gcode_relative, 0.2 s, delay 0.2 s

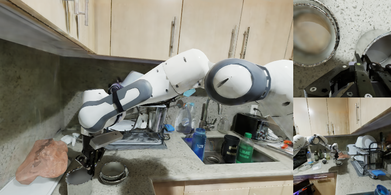R 698 203 72, -2 4 -100, -10 99 4, 9. Camera 186 498 486, 62 -77 -15, -77 -64 7

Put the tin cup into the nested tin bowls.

G91 G1 X0.0 Y-1.2 Z30.4 A0.0 B0.0 C0.0 S0.0
